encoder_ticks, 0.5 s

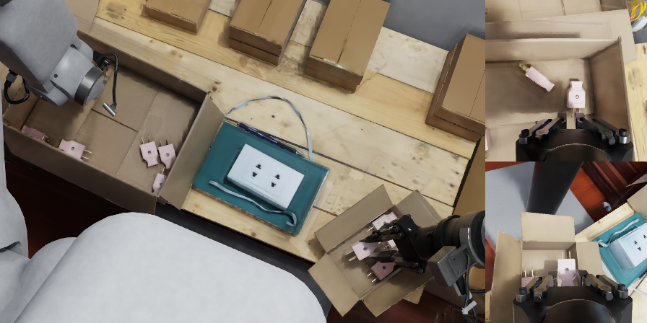R joints 49 30 -131 107 -8 31 -18, 257 -216 78, -20 49 -85, 55 77 32, 27. L joints 130 69 -26 -113 118 -12 15, 357 341 28, 23 12 -97, 97 -14 22, 10. Camera 95 -55 1256, 18 8 -98, 39 -92 0
2601,2393,552,3263,1958,2400,1847,27,3533,2836,1750,766,3386,1908,2213,10

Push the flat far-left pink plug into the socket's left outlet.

2601,2393,552,3263,1958,2400,1847,0,3445,2863,1741,688,3339,1830,2203,34
